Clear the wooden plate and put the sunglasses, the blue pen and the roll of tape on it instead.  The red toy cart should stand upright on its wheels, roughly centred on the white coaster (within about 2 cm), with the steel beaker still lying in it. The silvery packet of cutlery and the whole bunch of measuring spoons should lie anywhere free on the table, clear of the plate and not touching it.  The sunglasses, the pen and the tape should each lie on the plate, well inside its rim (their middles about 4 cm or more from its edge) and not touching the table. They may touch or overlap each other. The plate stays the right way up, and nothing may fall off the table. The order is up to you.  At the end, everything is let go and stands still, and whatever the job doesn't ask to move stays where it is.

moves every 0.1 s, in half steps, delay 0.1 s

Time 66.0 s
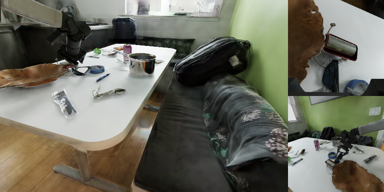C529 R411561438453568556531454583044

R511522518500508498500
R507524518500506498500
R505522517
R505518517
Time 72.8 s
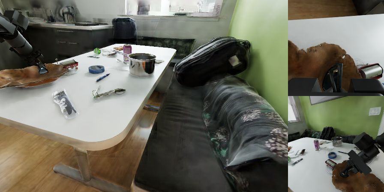C529 R373557420478568570560453565014

R500504498
R500504498
R500504498
R500504498
R500504498
R500504498
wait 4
R500514502
R497526504500502498500
R498536502
R496544499498500500500
R498538500496500499521
R500530502496500499521
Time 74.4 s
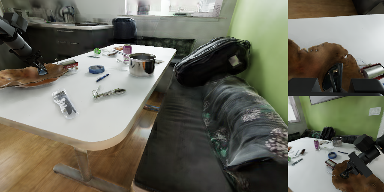C529 R373559419478568570560453564018

R502524502498500500513
R502522502
R502522502
R500524500
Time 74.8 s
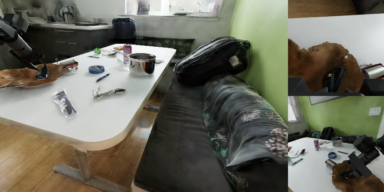C529 R373560419478568570560452564034

R500522500
R511480474499512504500
R521432451502522509500
R535398456506532513510
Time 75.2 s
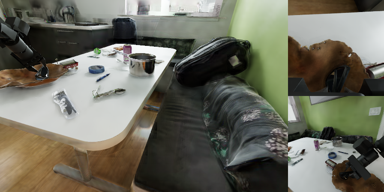C529 R373563417479570569561455565034

R544368480513540517510
R555370508517546517505
R567390514512552521500
R575406522508554522500
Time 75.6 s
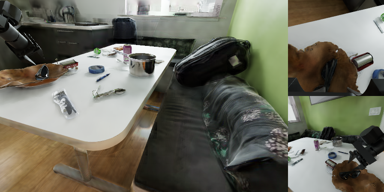C529 R377549415486564575574457551044

R579410525508554522500
R582418531508554522500
R583436534508554522500
R586468532504552523500
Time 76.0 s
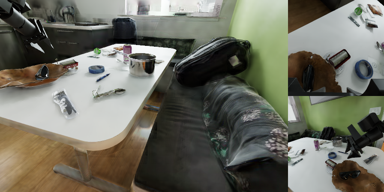C529 R388535421500558581588462527044

R588492529502552525500
R590502529500552524500
R591500533504554523500
R565490522503540517500
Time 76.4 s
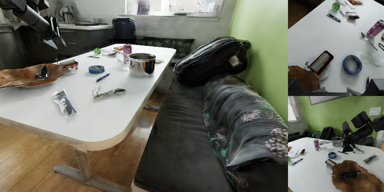C529 R401535428514557581596472504044

R563494522505540517500
R565498522507542518500
R576512530509546520500
R586528530508550522500
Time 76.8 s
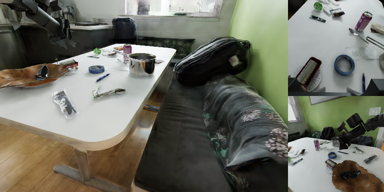C529 R409536433525556579597479484044

R568522519505540517500
R561526520507540516500
R557530521509542516500
R545516521510534512500
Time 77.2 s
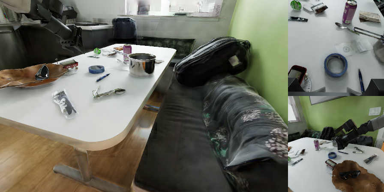C529 R419543437535558574593488465044

R549524519510538514500
R553526520512542514500
R547510519512536512500
R544514516509528508500
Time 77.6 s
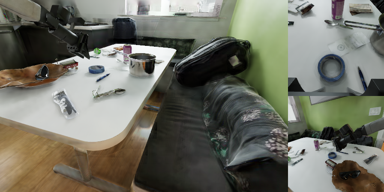C529 R423551440543558569586495450044

R540514514507520505500
R538512517506516503500
R534512516506512503500
R532506514504510503500
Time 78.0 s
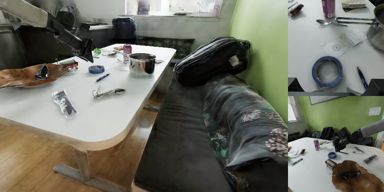C529 R427556443547559566582499442044

R528500511504510501500
R528496511504510501500
R527498509504508501500
R527500507504508501500
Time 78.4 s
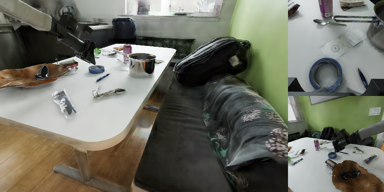C529 R428558445548559565580500440044

R528504505502508500500
R526498505502508500500
R522492504504506501500
R520486502
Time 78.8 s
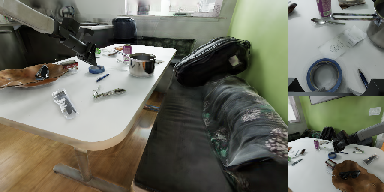C529 R430561446549559564579500439044

R518484499
R518484499
R518484499
R516484501
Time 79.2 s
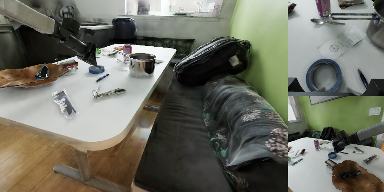C529 R430561446549559564579501438044

R512486502
R504492501
R496502497
R495508495
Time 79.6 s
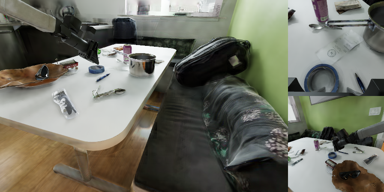C529 R433558446551557565578502437044

R494508497
R494506497
R494504497
R496504499
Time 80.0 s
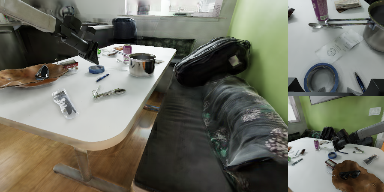C529 R433559446551558564578502437044

R498504500
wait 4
R507516507
R514532515
R518542522
R520544524
R517524517
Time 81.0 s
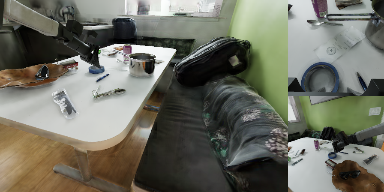C529 R433564447550559563578501437044

R519510518
R521500520
R520496522
R519504518
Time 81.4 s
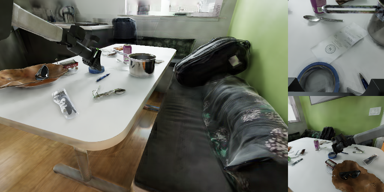C529 R435569449551559563577501437044

R516510513
R514512513
R512508510
R512506512
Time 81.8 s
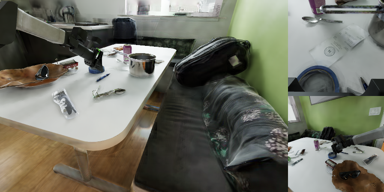C529 R436571451551558563577501436044

R514502513
R512500512500498498460
R509500506500498498460
R506498503500498500471
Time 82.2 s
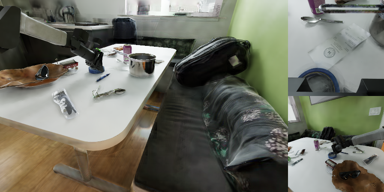C529 R437572453551558563577502436021

R506500499500498500489
R506498501500498500489
R506498501500498500489
R506498501
R506498501
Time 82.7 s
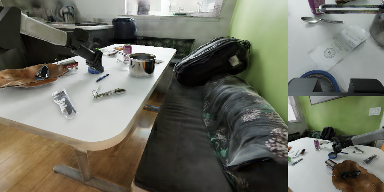C529 R437572453551558563577501436012

R504498501
hold
hold
hold
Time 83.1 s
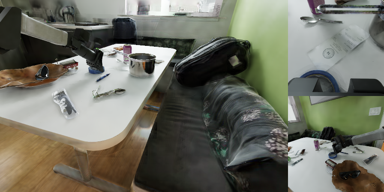C529 R438572452551558563577501437012

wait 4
R494456499504496499490
R487412494509492498490
R458390472506486499490
R433366455506480501490
R446370476512482500490
R444376486518484499490
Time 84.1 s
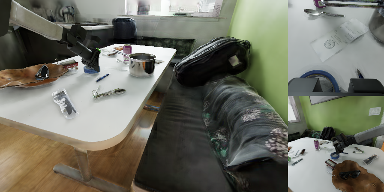C529 R433567445546563563581500441012

R433398486516482499490
R415428466508480501490
R407436463508480503490
R407430464512480502490
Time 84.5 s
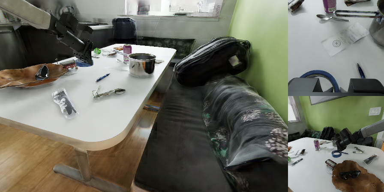C529 R426558439540563567585502447012

R411422465514480501490
R416420468518480501490
R416424468518480499490
R417432466518480501490
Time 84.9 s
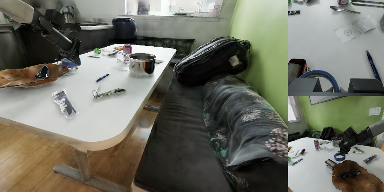C529 R413555431532565569589504455012

R414438462516482501490
R412442461516482503490
R412444459516482503490
R414446460516482503490
